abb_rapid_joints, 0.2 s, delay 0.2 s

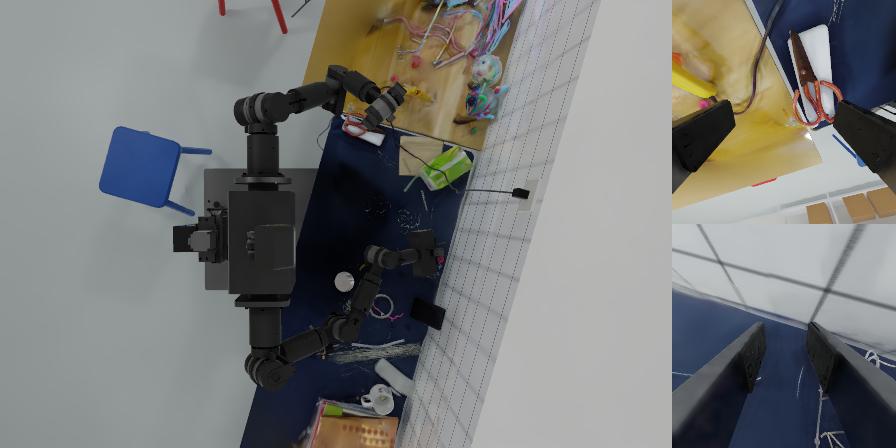R joints 153 -106 2 47 20 -61 -104, 603 -58 38, 71 6 -70, 8 -100 0, 34. L joints -127 -69 117 -113 -50 137 -6, 361 419 128, -8 2 -100, -68 -73 4, 86. Camera 176 91 1990, 2 -3 -100, 100 -1 2
T_ROB_R: MoveAbsJ [153.4,-105.6,1.6,46.9,20.5,-60.7,-104.2], vmax, fine, tool0;
T_ROB_R: g_MoveTo 33.5;
T_ROB_L: MoveAbsJ [-127.4,-69.3,116.8,-113.5,-49.6,136.7,-6.2], vmax, fine, tool0;
T_ROB_L: g_MoveTo 86.0;

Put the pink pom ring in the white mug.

T_ROB_R: MoveAbsJ [151.9,-102.2,1.8,49.6,19.1,-59.3,-103.9], vmax, fine, tool0;
T_ROB_R: g_MoveTo 33.9;
